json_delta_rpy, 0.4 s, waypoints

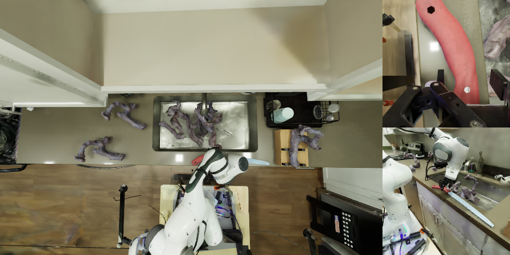R 336 -8 24, 0 42 -91, 100 -3 -1, 61. Camera 420 54 1150, 9 6 -99, 5 -100 -6

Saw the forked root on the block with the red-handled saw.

{"arm": {"position": {"x": -2.2, "y": -3.1, "z": -9.1}, "rotation": {"roll": -0.7, "pitch": -0.3, "yaw": -0.5}, "grip": 0.68}}
